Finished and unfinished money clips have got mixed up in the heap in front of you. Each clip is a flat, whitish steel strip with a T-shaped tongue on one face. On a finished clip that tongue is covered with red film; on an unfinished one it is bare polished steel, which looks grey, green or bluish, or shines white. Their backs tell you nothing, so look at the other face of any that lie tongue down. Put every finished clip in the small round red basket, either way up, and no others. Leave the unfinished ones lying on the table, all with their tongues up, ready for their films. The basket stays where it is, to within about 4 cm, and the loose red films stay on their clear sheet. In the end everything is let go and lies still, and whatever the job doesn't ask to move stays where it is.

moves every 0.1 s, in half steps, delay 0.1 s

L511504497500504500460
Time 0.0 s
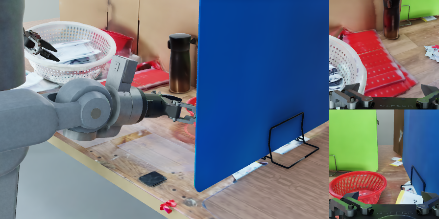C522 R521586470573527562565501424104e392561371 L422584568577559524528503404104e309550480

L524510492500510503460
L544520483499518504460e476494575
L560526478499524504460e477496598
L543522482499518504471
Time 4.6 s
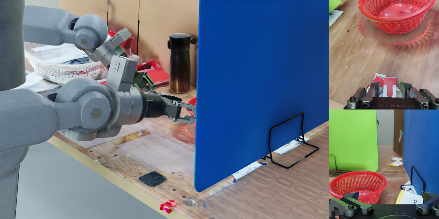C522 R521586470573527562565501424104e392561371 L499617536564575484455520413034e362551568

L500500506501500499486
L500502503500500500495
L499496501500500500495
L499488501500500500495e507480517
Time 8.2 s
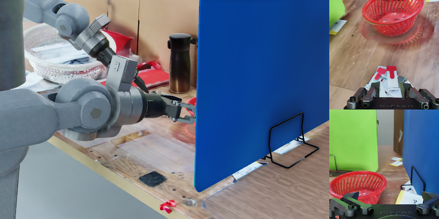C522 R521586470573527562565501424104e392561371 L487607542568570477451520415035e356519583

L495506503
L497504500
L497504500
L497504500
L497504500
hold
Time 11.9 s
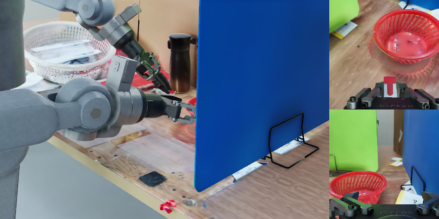C522 R521586470573527562565501424104e392561371 L505600531564575486472506404022e380523584

hold
L519496488
L537492477499498501500
L553488470499498504500
L562484472e580486491
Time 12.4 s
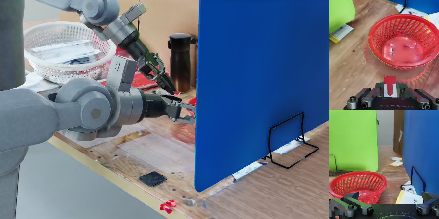C522 R521586470573527562565501424104e392561371 L509599527563576485472504404022e385524583

L566484471500496503500e586478488
L541492491
L540498488500498503500
L551502479500496506500e568484480
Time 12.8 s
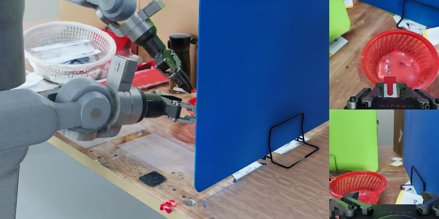C522 R521586470573527562565501424104e392561371 L520596521562577486473503404022e400522581

L567496466499496504500e585476474
L545496489
L542506492500496503500
L553512480500496506500e565482469
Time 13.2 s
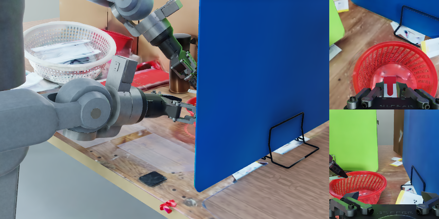C522 R521586470573527562565501424104e392561371 L530596515560578486475502403022e412519577

L559510470e574474464
L551530494501496501500
L540558500500496503500
L526560501e538500472
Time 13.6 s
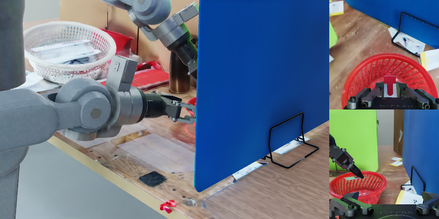C522 R521586470573527562565501424104e392561371 L540600509559580486476501403022e423517570

L520562502500498503500e534496474
L522564509503498503500
L515550508
L505536507
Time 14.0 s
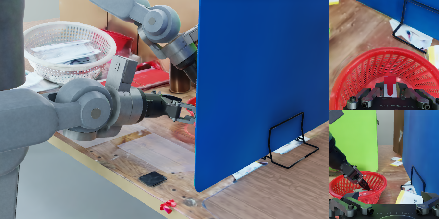C522 R521586470573527562565501424104e392561371 L544612508558581487477501403022e430518565

L502524507e511492494
L499518504499498501514e511484497
L500506506500500500514
L506496505500500500511
